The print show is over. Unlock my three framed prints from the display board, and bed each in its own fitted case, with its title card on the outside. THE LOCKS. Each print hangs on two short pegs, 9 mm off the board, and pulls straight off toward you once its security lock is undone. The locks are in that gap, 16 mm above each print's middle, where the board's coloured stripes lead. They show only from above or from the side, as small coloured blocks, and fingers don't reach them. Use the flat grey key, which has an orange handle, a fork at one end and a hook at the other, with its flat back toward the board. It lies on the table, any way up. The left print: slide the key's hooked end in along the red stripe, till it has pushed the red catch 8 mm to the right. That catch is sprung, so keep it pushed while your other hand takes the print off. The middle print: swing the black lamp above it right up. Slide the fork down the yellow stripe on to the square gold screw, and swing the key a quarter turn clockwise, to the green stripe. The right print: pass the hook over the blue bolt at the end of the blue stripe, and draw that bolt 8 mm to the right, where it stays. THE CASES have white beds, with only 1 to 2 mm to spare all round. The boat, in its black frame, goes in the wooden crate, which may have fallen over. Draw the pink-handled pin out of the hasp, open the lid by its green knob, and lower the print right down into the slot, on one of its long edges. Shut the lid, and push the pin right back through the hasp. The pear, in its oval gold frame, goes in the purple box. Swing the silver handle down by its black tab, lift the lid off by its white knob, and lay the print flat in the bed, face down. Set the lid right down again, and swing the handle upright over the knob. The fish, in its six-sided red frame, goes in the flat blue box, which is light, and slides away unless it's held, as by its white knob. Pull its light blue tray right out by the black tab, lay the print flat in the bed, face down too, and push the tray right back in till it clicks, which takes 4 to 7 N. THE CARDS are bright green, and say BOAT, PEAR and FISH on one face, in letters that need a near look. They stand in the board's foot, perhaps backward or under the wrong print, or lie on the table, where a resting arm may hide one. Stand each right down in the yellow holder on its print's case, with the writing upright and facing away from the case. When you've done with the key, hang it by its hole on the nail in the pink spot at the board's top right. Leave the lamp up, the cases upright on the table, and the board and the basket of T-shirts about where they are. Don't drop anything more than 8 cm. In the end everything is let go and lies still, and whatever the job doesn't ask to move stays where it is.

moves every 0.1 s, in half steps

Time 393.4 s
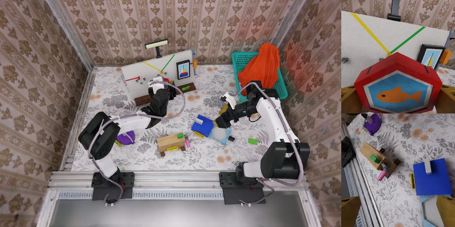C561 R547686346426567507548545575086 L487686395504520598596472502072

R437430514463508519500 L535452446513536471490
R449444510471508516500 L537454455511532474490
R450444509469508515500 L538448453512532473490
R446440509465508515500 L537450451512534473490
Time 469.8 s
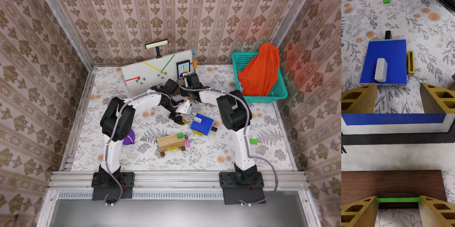C561 R518729420477569569595501530045 L520713360574562473459509409047

R502482501 L488494503499488493473
R502464501 L476490505498474486473
R499440493498498504490 L470480509498464479485
R496418485494498508490 L475462526502458470500
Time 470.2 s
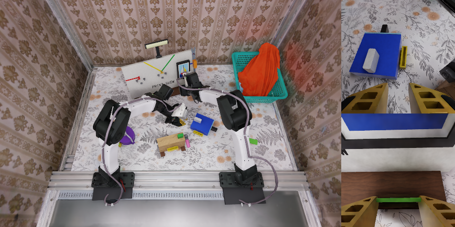C561 R518728420477570568595501531045 L514715356578559479470506405021

R492414468488494521490 L483452538506456466500
R489412451485492535490 L485452539505454465500
R486420437478490545490 L484454537505454465500
R491442426473490547490 L483452538505454465500
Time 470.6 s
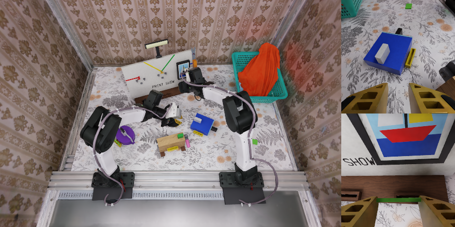C561 R516717417464568564592516534045 L509713357587549497493506400021

R493466416466490546490 L481450542508452466500
R491478411463490545490 L479448548510450467500
R487474411464488547490 L474446548510448467500
R485464415466488548490 L472444549510448467500
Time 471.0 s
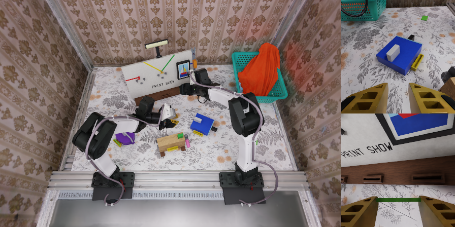C561 R515716408447567552585540534045 L504711357591539515515503401021

R487456416467488549490 L469444550510446467500
R486452419471488551490 L470442548510446467500
R483448420472488553490 L468442547512444468500
R481444424474486554490 L466440546512444468500
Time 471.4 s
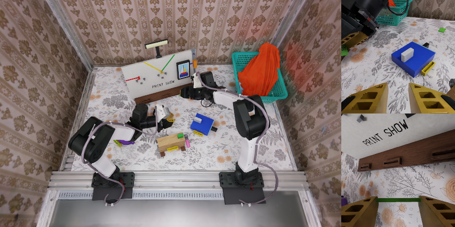C561 R513714398432561540573562529045 L499709359589530535537499407021

R480442426474486554490 L463438545513444466500
R481438428476486553490 L462438542511444465500
R482438427476486553490 L489444545512458473500
R482436427476486553490 L515450550513472480500
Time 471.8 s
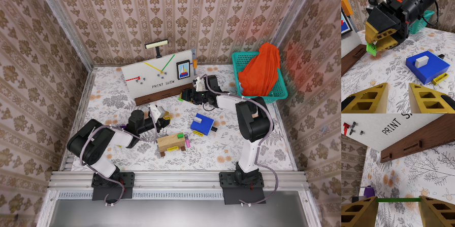C561 R511711389418549529555580522045 L495706362582521553555494417021

R483436429477486551490 L530458555515482485500
R486438437481488548490 L537472556514486489500
R489440445486488542490 L533482550510488491500
R494446460491492529490 L522482538510490493500
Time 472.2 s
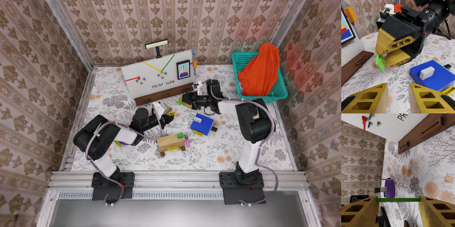C561 R509708382409534522538592514045 L500704367581518556557494418021

R496448465495492526490 L513478530510490493500
R498452466497494523490 L508480526510490493500
R500458461495492522490 L507482523509492495500
R500462461494492519490 L508482521509492495500
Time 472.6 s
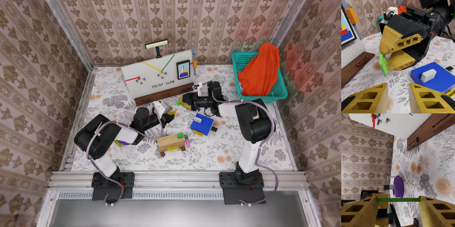C561 R508706380406527519529595511045 L500704368581518557558494419021

R499460462494492519490 L508482521509492495500
R499462462494492519490 L505484518509494495500
R500466465495494515490 L503490512506496496500
R500470471497494512490 L499494506
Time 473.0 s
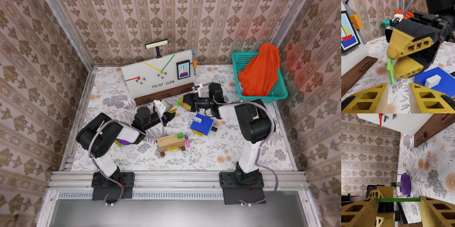C561 R508703378404521517522597509045 L501702370579514559560495420021

R502474477499496508490 L500496504
R503478477499496506490
R503482477
R504484476
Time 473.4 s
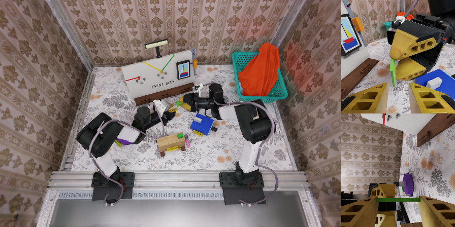C561 R508702377403519517520598508045 L501701370579513560561496421021

R502484481 L501504498
R500484489 L501504498
R500492496
hold
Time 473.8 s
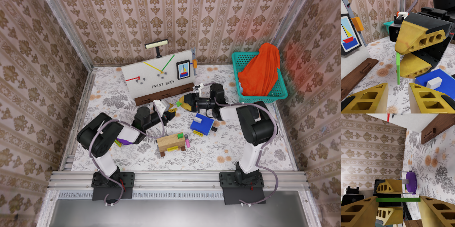C561 R508700375403517516519598509045 L501701370579513560561496421021

R501506498
R501504498
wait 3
L509502504
L516504509499498502500
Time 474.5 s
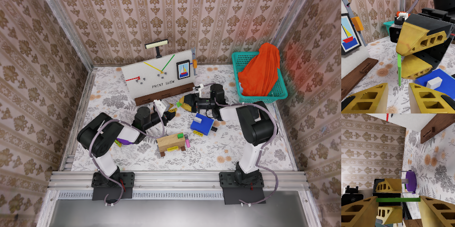C561 R508700375403517515519598509045 L502701371579513560561496421021

L519502511
L517504512
L511506514
L508510512
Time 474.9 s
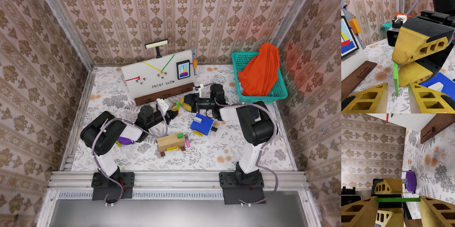C561 R508700375403517515519598509045 L505701372579512560560496420021

L508510512
L510510511
L509510510
L504512506
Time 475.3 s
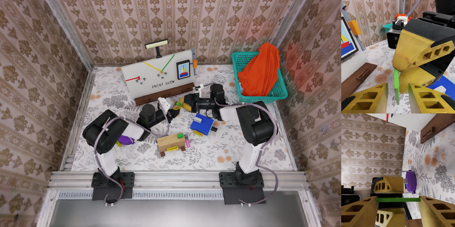C561 R508700375403517515519598509045 L506701374579511560561496420021

L501512503495498502500
L499512502495498502500
L499510502
L499510502
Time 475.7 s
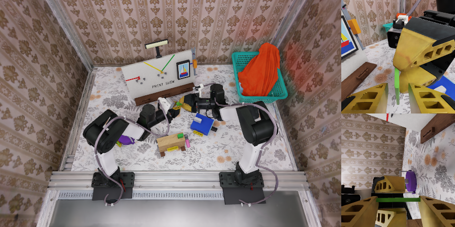C561 R508700375403517515519598509045 L506701374579512560561496421021

L499510502
L499508502
L500508500
L500504500
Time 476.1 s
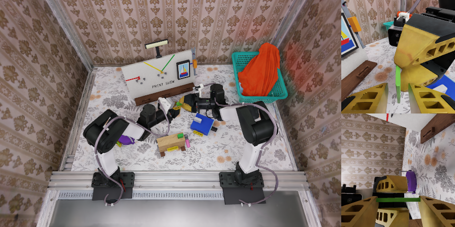C561 R508700375403517515519598509045 L506702374579513560561495421021

hold
hold
hold
hold
hold
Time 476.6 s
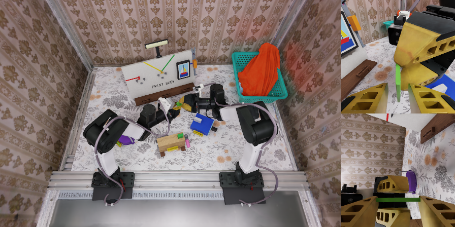C561 R508700375403517515519598509045 L506702374579514560561495421021

L500498500500500500479
L500498500500500500479
L500498500500500500494
hold
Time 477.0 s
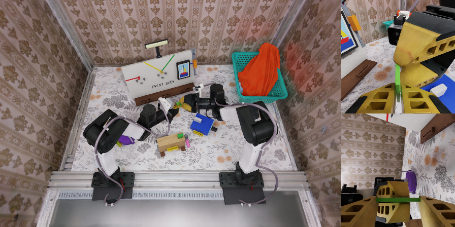C561 R508700375403517516519598509045 L506703374579514560561495421003

hold
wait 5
R502500501501500498518
R504500502501500498518
R504500502501500498513
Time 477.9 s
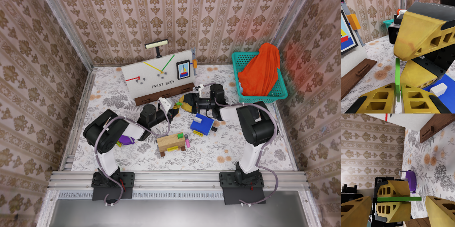C561 R508700375403518515519598507061 L506703374579515560561495421003

R504500502 L500496500
R533494499 L500494500
R562488494 L500494500
R577486490 L500494500
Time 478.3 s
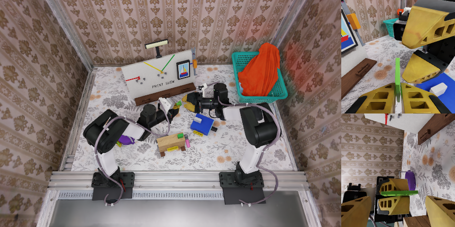C561 R514699376403519518520598507061 L506703374578515560561495421003

R555484479501494494500 L496492498503514497498
R528486466492488488500 L493490497506528496498
R514482458486486483500 L495488491507542494498
R513472460484486482500 L495490487508550492498
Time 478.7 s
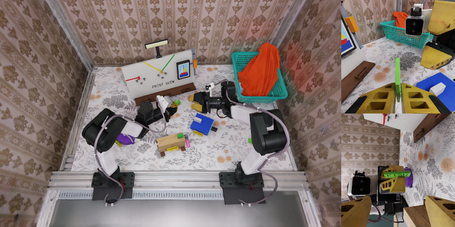C561 R521695372405525517526597504061 L504701375583512554555494417003

R495482472488488488500 L504496476507554494498
R478500480490490493500 L507502468506554496498
R472516490493492497500 L507500468508548497498
R473514497496494498500 L506502472508538497498
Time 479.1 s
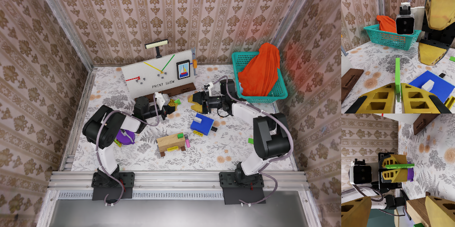C561 R519693369405528512529596502061 L505700374592509537538493408003

R476516505 L502508475505532498498
R477516512 L501510478505528498498
R476518514 L497506483507526499498
R473520516 L495504487508526497498
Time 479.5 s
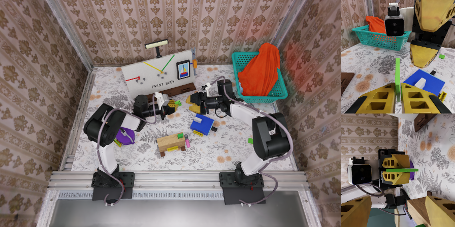C561 R516693368405529511529596501061 L505700373596508527528493404003

R475522517 L495504487507526499498
R475522517 L496508485505524498498
R482518516 L496510485504520500498
R486516516 L496514485502514501498
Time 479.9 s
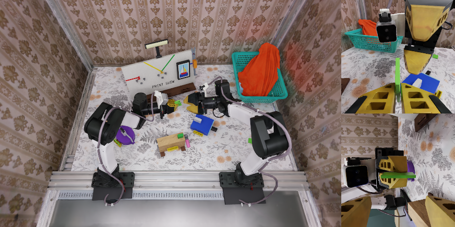C561 R514694368405529511529596501061 L505698372598506520520494402003

R491516516 L496514489502510501498
R492518514 L495514491502508501498
R492518514 L494516493502508501498
R492518514 L495512496504506502498
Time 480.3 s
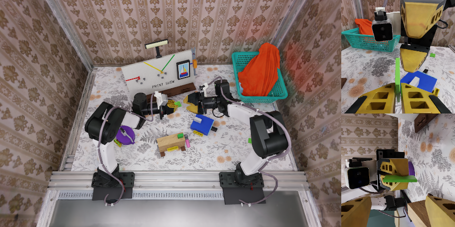C561 R514695369405529511529596501061 L505700371598506517518494402003

R492514512 L497508497
R494504508
R495494507
R498492505
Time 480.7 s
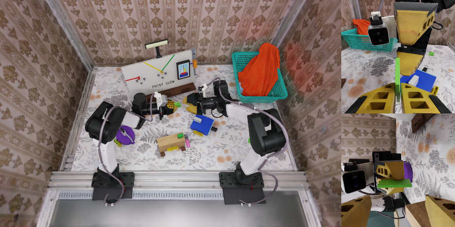C561 R513697370405530511530595500061 L504700371599506516516496401003

R498494504
R498496504
hold
hold
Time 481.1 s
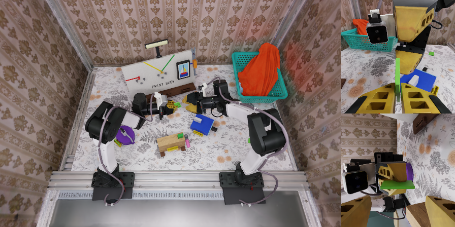C561 R513696370405529511530596501061 L504700371599506516516496401003

hold
hold
R489502500
R480504500498498499500
R477506503
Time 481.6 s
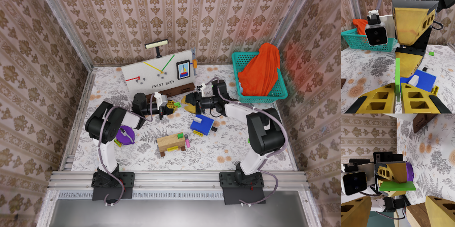C561 R511697370405530510530595501061 L504700371599506516516496401003

R481504504
R484504506503500499500
R487502505
R485502504
